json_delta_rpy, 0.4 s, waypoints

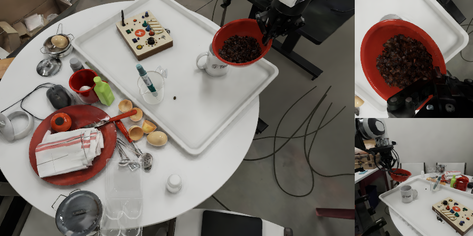R 407 193 201, 4 -7 -100, -72 69 -8, 4. Camera 920 393 684, -31 -34 -89, -75 66 0

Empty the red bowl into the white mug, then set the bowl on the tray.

{"arm": {"position": {"x": -73.7, "y": -11.7, "z": 7.1}, "rotation": {"roll": 8.2, "pitch": 6.9, "yaw": 4.3}, "grip": 0.00}}
